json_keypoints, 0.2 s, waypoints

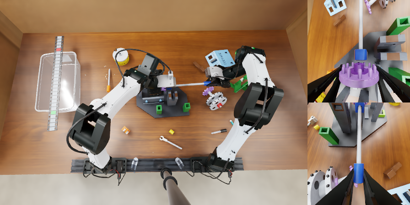R 380 -254 99, -5 61 -79, 100 7 -1, 20. L 365 -21 116, 22 -49 -84, -97 -6 -22, 72. Camera 29 18 894, 30 0 -95, -1 -100 -1
{"right": {"points": [385.2, -326.7, 193.8, 359.6, -255.1, 98.9, 399.6, -252.3, 98.6]}, "left": {"points": [338.2, 37.3, 217.7, 319.8, -24.1, 106.3, 409.4, -18.3, 126.3]}}

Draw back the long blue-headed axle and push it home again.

{"right": {"points": [385.2, -326.7, 194.1, 362.2, -254.9, 99.1, 397.1, -252.5, 98.9]}, "left": {"points": [339.1, 35.8, 211.4, 340.5, -24.0, 104.3, 390.5, -20.8, 115.4]}}
